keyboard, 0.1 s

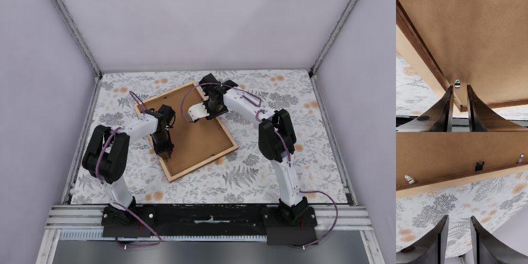R 72 870 600, -14 95 27, -44 -30 85, 28. L -155 932 409, 1 100 2, 97 -2 25, 16. Camera 959, -2 87 49, 100 2 0

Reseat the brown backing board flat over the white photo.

R> x1
